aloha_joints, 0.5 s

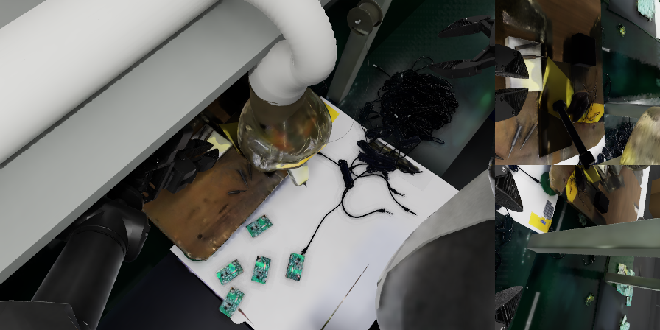R joints 31 -7 -60 -139 -1 43 77, 270 -454 230, 76 28 -59, 35 -94 1, 92. L joints 89 140 55 -83 62 -6 -31, 489 28 139, 6 -77 -64, -100 -1 -7, 10. Camera 191 226 855, 27 -29 -92, -73 -69 0
[1.558, 2.441, 0.968, -1.456, 1.074, -0.107, -0.544, 0.11, 0.547, -0.127, -1.042, -2.423, -0.012, 0.755, 1.339, 1.00]

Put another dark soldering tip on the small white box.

[1.583, 2.419, 0.907, -1.363, 0.915, -0.365, -0.895, 0.29, 0.547, -0.127, -1.042, -2.423, -0.012, 0.755, 1.339, 1.00]
